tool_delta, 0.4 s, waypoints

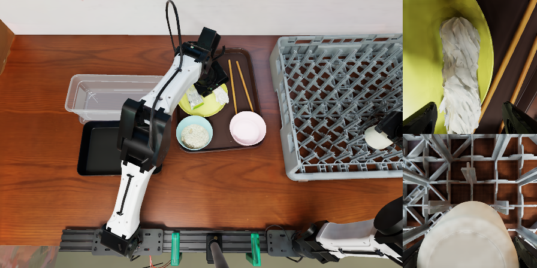R 552 667 240, 27 90 35, 73 5 -68, 64. L 52 727 431, 37 91 19, 81 -42 41, 52. Camera 792, 0 94 33, 100 0 0

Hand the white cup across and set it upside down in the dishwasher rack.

R479499525500497500488 L498491525503497499501
